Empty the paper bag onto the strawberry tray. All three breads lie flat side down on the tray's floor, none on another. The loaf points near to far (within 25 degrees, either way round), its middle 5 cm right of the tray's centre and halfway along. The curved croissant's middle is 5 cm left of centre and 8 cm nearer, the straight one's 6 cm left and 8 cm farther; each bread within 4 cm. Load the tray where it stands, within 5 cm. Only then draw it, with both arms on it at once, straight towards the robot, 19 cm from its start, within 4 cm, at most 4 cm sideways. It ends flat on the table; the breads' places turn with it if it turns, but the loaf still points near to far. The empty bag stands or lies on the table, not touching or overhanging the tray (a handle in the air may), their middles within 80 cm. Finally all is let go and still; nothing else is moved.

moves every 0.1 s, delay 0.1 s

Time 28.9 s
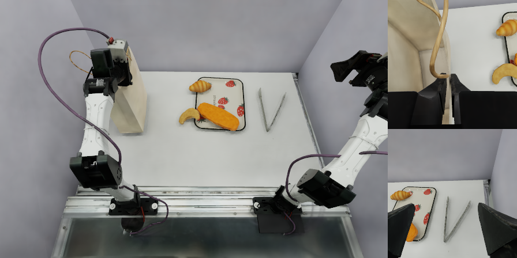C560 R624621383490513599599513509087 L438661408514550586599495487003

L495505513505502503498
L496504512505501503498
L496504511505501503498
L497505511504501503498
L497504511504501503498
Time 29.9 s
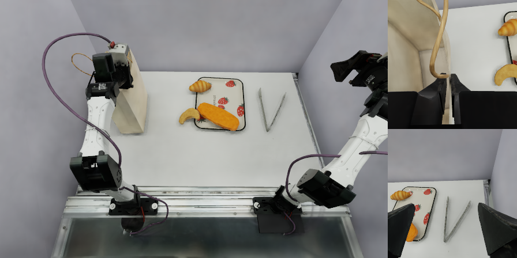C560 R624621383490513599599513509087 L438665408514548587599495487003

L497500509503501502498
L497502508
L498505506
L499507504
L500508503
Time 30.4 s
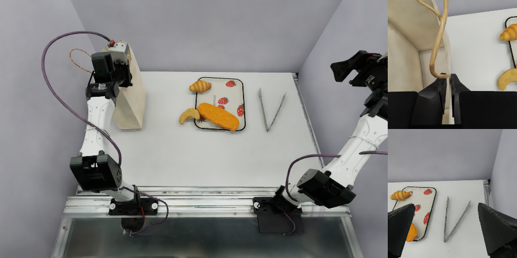C560 R624621383490513599599513509087 L437663410513544589599499486003

L500507501
L500505500
L500502499
hold
hold
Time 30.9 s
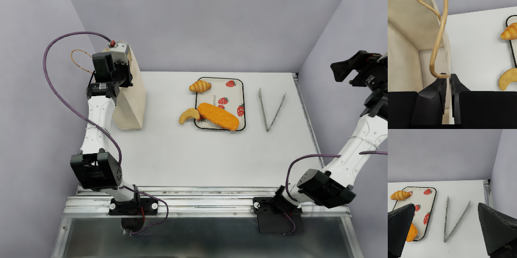C560 R624621383490513599599513509087 L437665411514545588599498485003

R496506501498499498500 L500501499499500500538
R492512501496498496500 L500501499499500500538
R484524503492495493500 L500501499499500500532
R476535503488493491500
R476537503488493491500
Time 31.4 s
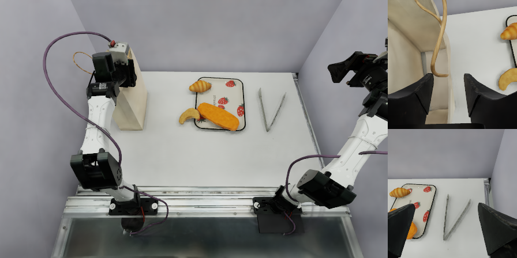C560 R621624384488516598599511511087 L437665411514545588599498485040

R477541503486493489500 L500499498
R478543502486493488500 L500498498
R478542502486493487500 L500497498
R477545502485492487500 L500488497
R477546502485492487500 L500479496
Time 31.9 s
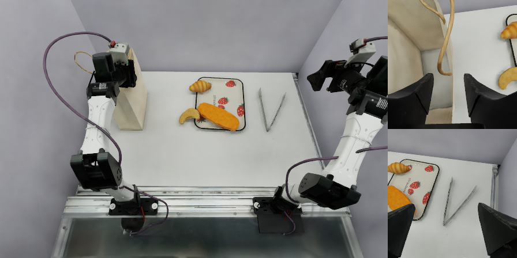C560 R609638386480535592598501521087 L437665411514547587599498485040

R478543502485493487500 L500472496
R478545502485493487500 L501466491
R479546503485493486500 L501465487501500500500
R481546504485493487500 L502467484
R481548505484492487500 L506471475502500499500
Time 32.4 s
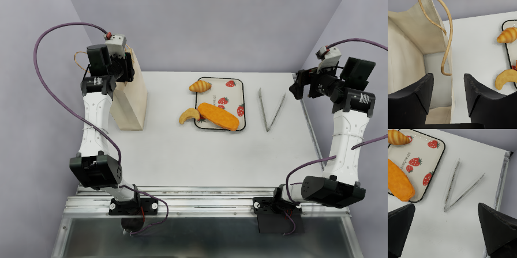C560 R599650386477550584595493531087 L437654409514544589599499485040

R480549506483492487500 L509475467503500499500
R481548505484492487500 L512478461504500498500
R480548504484493487500 L517479455505500498500
R481546503485493487500 L523481453505499498500
R480545503485493487500 L527488454504499498500
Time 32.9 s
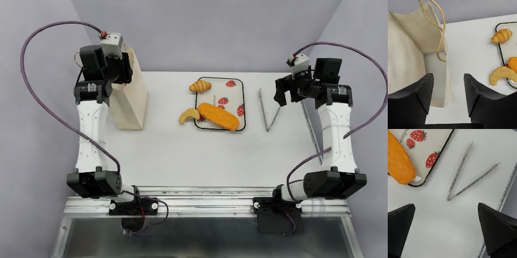C560 R590665388476566571590487542087 L440645399515539591599499484040

R487535502488494490500 L518495468502498498500
R486537502487494490500 L515502474498497497500
R485539502486494489500 L515507478494496496500
R479542502486492488500 L518513477491497495500
R475546502484491488500 L521516477488499492500
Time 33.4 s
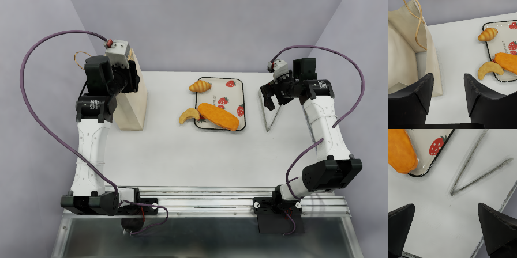C560 R583676390479578560584483551087 L449642388518537591598497481040

R477546502484491487500 L518515478486499490500
R480543501485492487500 L515515481485499490500
R479542501485491487500 L517513483485500489500
R478539502486491487500 L519511485485501489500
R479534503487491488500 L520510485485502489500
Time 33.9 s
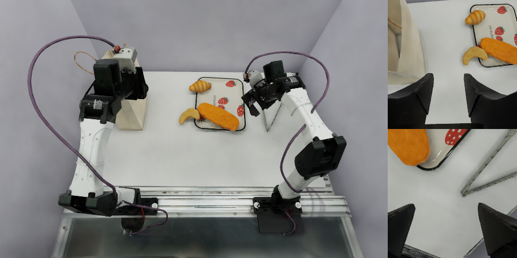C560 R572693390484590541575484564087 L455648382523549584597486482040

R478533504487491488500 L518507486487502490500
R478534503487491487500 L515505487490502491500
R479533502487491487500 L513502489492502493500
R480531500487491488500 L510500491495501495500
R485526498488492489500 L508497494497501496500
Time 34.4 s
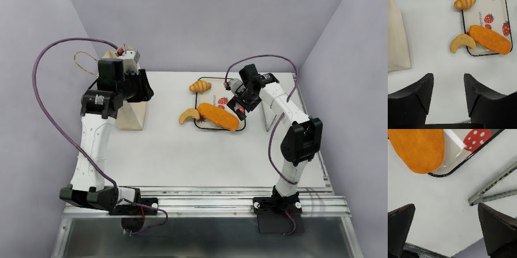C560 R562707393493596526566486573087 L460652379529557576595475482040

R489521498490493491500 L506497495499500497500
R492516497492494492500 L505496495
R493513496493495493500 L504496496
R495511496493496494500 L504496496
R495509497494496494500 L503496496
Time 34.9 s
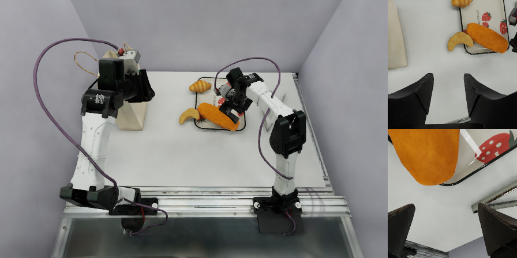C560 R557715393499599517561487578087 L461652378531558575595473483040

R496509497494496495500 L502496497
R496510496494496495500 L501496497
R496510495494496495500 L500495498
R496509495494496495500 L499496498
R498507496495496495500 L499497499
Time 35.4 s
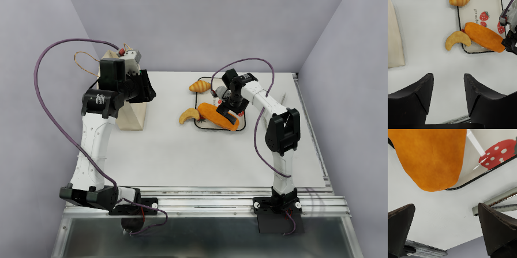C560 R555718394501599513559489580087 L462652378531558575594471483040

R499504496495497496500 L499498499
R501503495496497496500
R501502495496497497500
R501502495496497497500
R501502495496497497500
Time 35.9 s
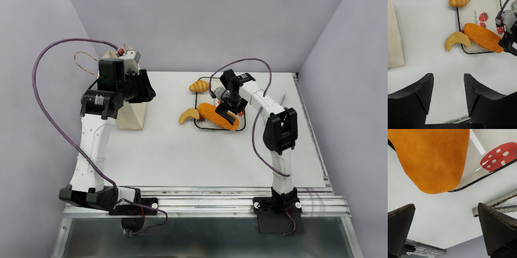C560 R555719394503599512558489581087 L462651377531558575594471483040

R501502495497498497500
R500502496498498498500
R501501498
hold
hold
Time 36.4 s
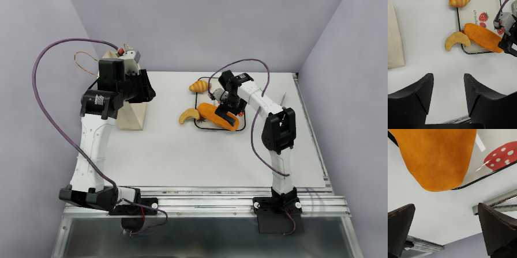C560 R555719393505599509555490583087 L462651377531558575594471483040

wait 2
R498504500
R496508500499502501500
R494517500
R491526499498502501500
R491530500
R492533499499502501500
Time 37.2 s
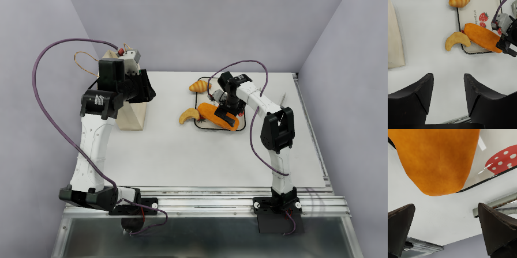C560 R554722393506600508555491583087 L462651377531558575594471483040

R494532499499503502500
R495531501500503502500
R495525502501503502500
R496520501501502502500
R496514500501502502500
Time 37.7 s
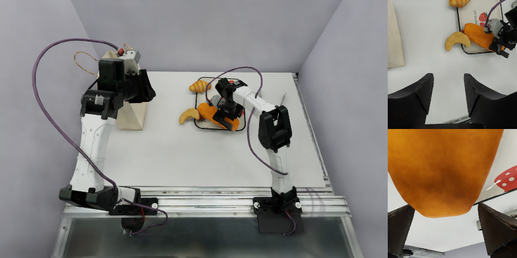C560 R553732393506600506555491583087 L462651377531558575594471483040

R497510499500502502500
R497507499500502502500
R497506498500502502500
R497506498500502502500
R497506498500502502500
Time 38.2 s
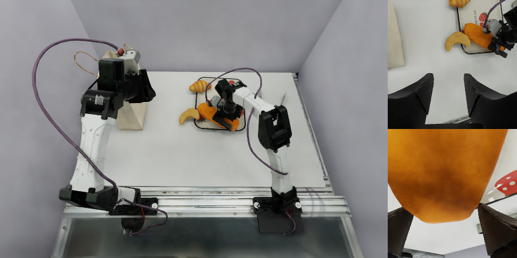C560 R553733393506600507555491583087 L462651377531558575594471483040

R498505498
R498503499
R499501499500501501460
R499500499500501501460
R500500499499501500460
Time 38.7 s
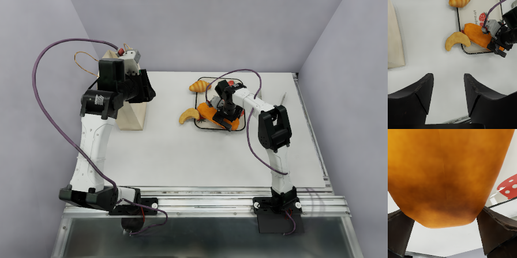C560 R553735393505600507556491582080 L462651377531558575594471483040

R500499499499500500460
R500499499500500500460
R500499499500500500460
R500493499
R500487499
R500472499
R500458500
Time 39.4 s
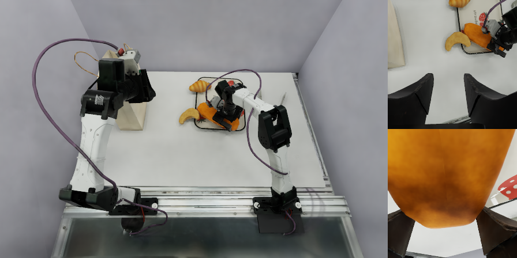C560 R553735393505600506557492582079 L462651377531558575594471483040

R499460502
R499455502
R501452498
R501455497
R499456496503499502490
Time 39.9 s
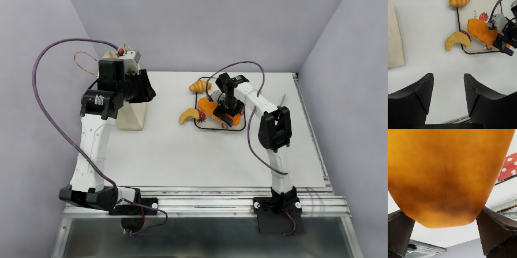C560 R552722394505600507557491582079 L462651377531558575594471483040

R498461492504498502490
R495467488510496505490
R490465487517494509490
R486465487524492512490
R481466495530491515490
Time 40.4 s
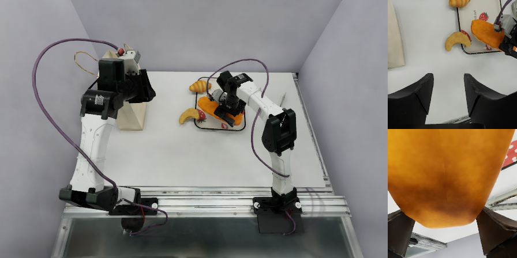C560 R552716388503600509555490583079 L462651377531558575594471483040

R477471504533491517490
R475477508533490517490
R474478511533490517490 L503502499498501499540
R473476512534490517490 L505503497496501497540
R473473511534490517490 L512507492490502494536
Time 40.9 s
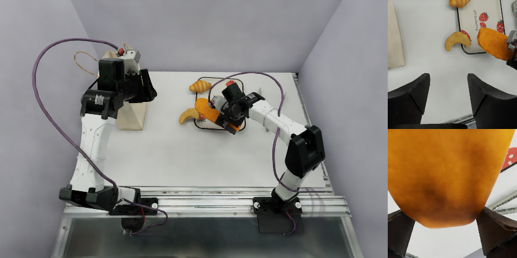C560 R548713379486592537549475583079 L462651377531558575594471483078

R473469511535490518490 L519511487485504490509
R473467511536491518490 L526514481480505486506
R473466511536491518490 L530517477477506484500
R472464511536491518490 L532517473475506482500
R473462511536492518490 L533515471474505482500
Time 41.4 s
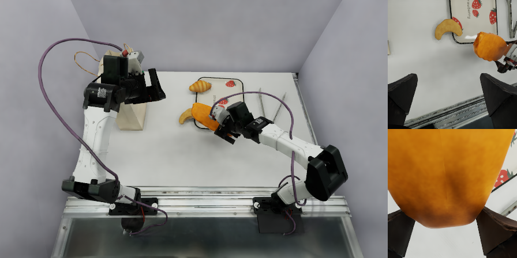C560 R543713374468577555545461580079 L467655375538566565591461486086

R474460511537493518490 L533512469474505482500
R475458510537493519490 L533510469474504482500
R476456509537494519490 L531509468473504482500
R477453508537494520490 L530508468473504481500
R477450507538494521490 L530506468472504481500
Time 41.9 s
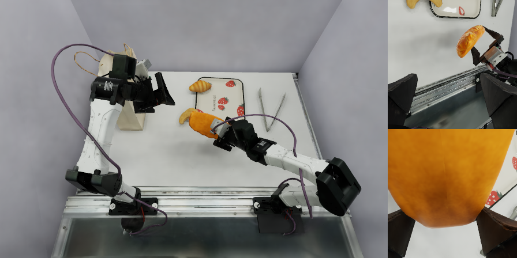C560 R537713370452555568543447573079 L476660367552573544582443497086

R477448505538494522490 L530504468472504482500
R478446504538495522490 L530504467471504482500
R479444503537495522490 L529504467470503483500
R483446504532497520490 L528502467470502483500
R488449505527499518490 L527503467468502483500
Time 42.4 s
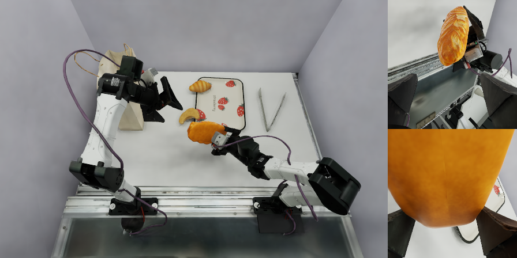C560 R529711367437525574544433560079 L485661359566572522571431513086

R493451506522501515490 L525503468468502484500
R496455507518502513490 L523503471470502485500
R499463506514502510490 L520501474473502487500
R501470505511502508490 L517499476476502488500
R501475504509502507490 L515498479478502489500
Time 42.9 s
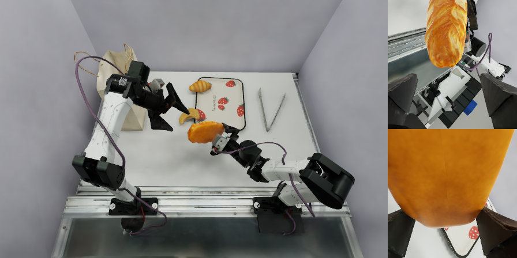C560 R527704368434511575549430553079 L491662353575566505562428529086

R501477504508502506490 L513499480479502490500
R501479504507502505490 L513499480480502491500
R501482503506502505490 L510499482483501492500
R501487502504501504490 L510499483483501493500
R500490501503501503490 L509499484483501493500
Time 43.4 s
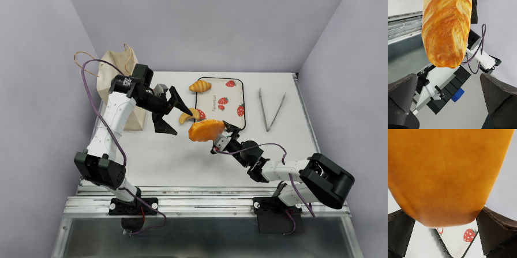C560 R528700369435504576552429548079 L494662350579562497558428539086

R500495500 L508498485486501493500
L507498486487502494500
L505499488489502495500
L504498489491502496500
L504498489491501496500
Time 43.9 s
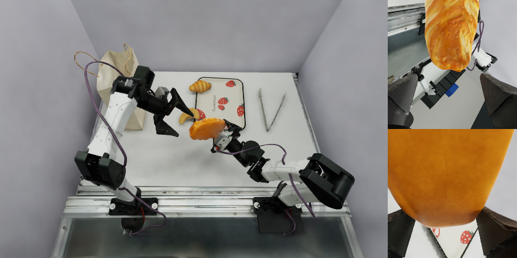C560 R528698369436501577554429546079 L495662349580559494556429543086

L504498489491501496500
L504499490492501496500
L502498492494501497500
L501498495497501498500
L500498498
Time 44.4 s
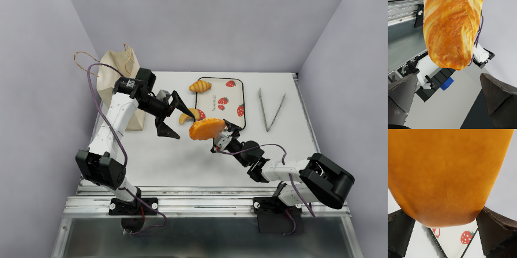C560 R528698369436501577554429546079 L497662347582556488554430547086

hold
hold
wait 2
L503503501500498499500
L506506501500496498500
L514512501499493495500
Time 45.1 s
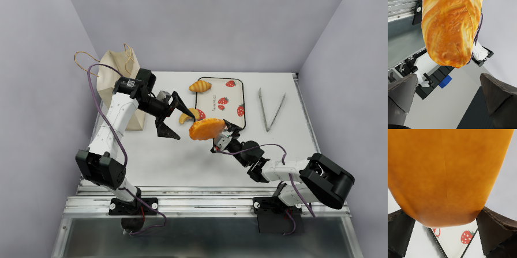C560 R528698369436501577553429546078 L497662346583555487553431550086

L521511501500491493500
L518504503503492493500
L519499508505493493500
R499498501 L518499512505494495500
R499498501 L517502511504496496500
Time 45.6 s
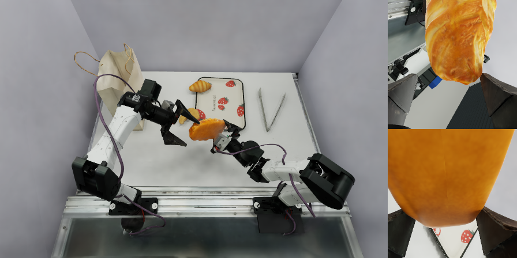C560 R528699369436502577553429546078 L503669344586551490547432557087

R499498500 L516501508505497497500
R499498500 L513500508506497498500
R499498500 L511500507506497499500
R499498501 L510500507506497499500
R500498501 L507500508506497500500
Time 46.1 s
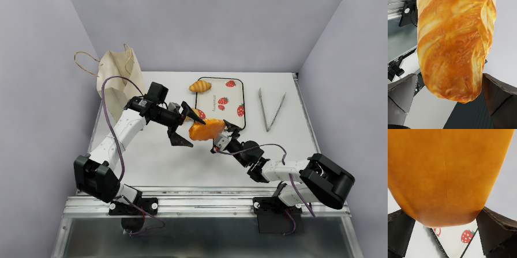C560 R528699369436502577553429546078 L508670344587549489545432558087

R499498501 L507502507506497500500
R500498501 L507502507506496501500
L506503507506496501500
L503501508506496501500
L501499509507496501500
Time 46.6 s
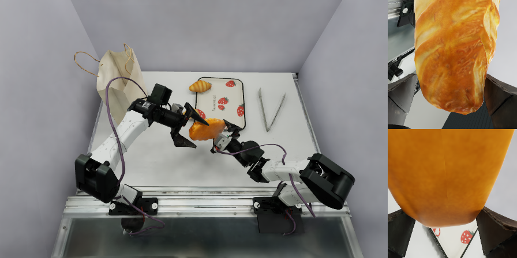C560 R528699369436502577553429546078 L510671344587548489545432558087

L500499508507496501500
L500499508507497501500
L500499507506497501500
L500499506506497501500
L500499505504498501500
